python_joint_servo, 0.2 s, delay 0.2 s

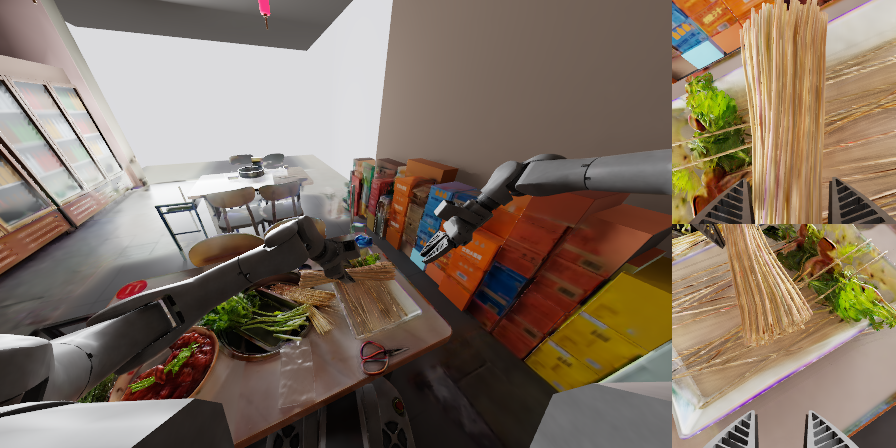R joints 47 -68 -135 -83 47 -10 65, 393 -314 215, 8 46 -88, 98 -22 -2, 31. L joints 33 35 55 -124 17 64 -56, 386 -45 145, 39 -45 -81, -92 -10 -39, 50. Base. Camera -120 26 664, 86 -3 -51, -3 -100 0
right.servo_j([0.817, -1.180, -2.356, -1.440, 0.814, -0.170, 1.130])
right.gripper.move(0.031)
left.servo_j([0.569, 0.614, 0.957, -2.166, 0.288, 1.122, -0.971])
left.gripper.move(0.050)
base.move(0.000, 0.000, 0.000)

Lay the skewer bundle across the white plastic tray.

right.servo_j([0.838, -1.170, -2.370, -1.436, 0.821, -0.161, 1.125])
right.gripper.move(0.033)
left.servo_j([0.555, 0.464, 1.039, -2.050, 0.327, 1.145, -0.895])
left.gripper.move(0.044)
